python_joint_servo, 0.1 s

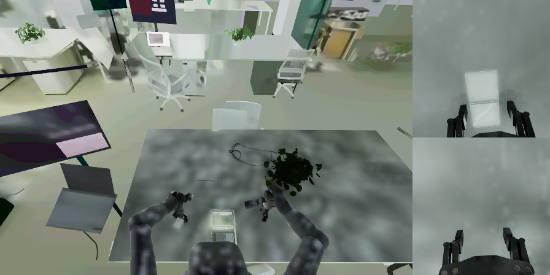R joints 70 43 -98 -56 6 15 63, 482 -357 78, 0 0 -100, 100 -3 0, 62. L joints -79 19 126 -52 -113 52 4, 483 186 29, 0 1 -100, -49 -87 -1, 62. Camera -62 54 1358, 70 -3 -71, -2 -100 2
right.servo_j([1.222, 0.742, -1.705, -0.985, 0.101, 0.256, 1.101])
right.gripper.move(0.062)
left.servo_j([-1.374, 0.325, 2.205, -0.913, -1.974, 0.914, 0.073])
left.gripper.move(0.062)

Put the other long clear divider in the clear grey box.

right.gripper.move(0.063)
left.servo_j([-1.368, 0.324, 2.205, -0.903, -1.971, 0.911, 0.065])
left.gripper.move(0.063)
